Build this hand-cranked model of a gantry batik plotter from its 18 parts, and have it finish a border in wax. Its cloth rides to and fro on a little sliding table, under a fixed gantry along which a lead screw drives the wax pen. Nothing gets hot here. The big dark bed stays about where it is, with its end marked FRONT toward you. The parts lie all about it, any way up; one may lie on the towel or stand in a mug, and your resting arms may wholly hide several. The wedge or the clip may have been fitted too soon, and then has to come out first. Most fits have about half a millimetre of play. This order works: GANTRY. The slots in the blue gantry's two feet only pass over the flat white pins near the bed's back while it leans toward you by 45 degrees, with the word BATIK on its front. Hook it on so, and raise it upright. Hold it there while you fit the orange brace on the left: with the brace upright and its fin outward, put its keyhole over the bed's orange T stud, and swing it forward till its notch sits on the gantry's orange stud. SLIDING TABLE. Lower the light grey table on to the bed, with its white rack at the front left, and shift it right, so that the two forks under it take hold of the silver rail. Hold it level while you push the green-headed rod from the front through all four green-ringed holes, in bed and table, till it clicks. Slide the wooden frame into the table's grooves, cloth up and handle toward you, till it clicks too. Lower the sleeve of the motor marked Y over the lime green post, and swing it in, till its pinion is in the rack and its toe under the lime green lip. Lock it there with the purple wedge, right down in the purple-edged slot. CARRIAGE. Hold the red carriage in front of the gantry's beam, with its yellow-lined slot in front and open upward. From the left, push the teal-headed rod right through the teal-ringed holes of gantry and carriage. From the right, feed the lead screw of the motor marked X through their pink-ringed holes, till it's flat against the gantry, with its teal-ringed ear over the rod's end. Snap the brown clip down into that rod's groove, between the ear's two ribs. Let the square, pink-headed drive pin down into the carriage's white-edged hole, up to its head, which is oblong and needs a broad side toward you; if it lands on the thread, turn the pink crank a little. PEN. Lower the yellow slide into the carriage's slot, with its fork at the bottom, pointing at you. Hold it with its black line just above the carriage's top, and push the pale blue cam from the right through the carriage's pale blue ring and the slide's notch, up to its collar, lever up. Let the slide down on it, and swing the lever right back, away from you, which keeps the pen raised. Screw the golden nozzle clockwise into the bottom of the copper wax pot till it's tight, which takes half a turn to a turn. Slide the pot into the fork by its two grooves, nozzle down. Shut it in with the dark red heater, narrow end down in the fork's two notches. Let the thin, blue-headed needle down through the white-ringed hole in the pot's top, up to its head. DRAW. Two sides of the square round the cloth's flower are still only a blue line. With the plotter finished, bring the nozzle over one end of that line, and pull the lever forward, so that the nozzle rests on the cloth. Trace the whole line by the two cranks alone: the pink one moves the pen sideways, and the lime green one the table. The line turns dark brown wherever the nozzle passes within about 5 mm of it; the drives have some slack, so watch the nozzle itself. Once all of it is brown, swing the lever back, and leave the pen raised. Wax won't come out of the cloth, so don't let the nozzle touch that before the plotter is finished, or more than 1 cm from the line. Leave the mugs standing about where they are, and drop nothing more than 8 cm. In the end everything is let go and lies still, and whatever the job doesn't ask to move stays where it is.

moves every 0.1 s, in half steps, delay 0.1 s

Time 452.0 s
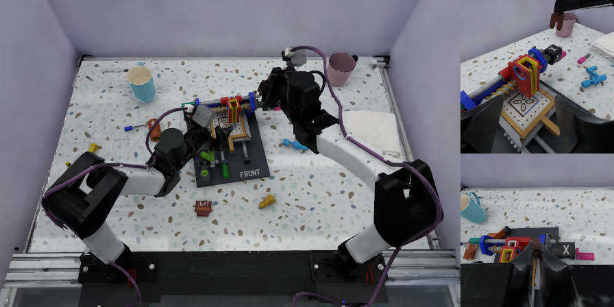C561 R521680408468526591594521527009 L495697387561501580580502439069

R486514566523526462492 L509470508506502492500
R492508549518520473492 L508474508505502493500
R501518527512514481492 L507484505502502494500
R510524511506512487492 L502496501
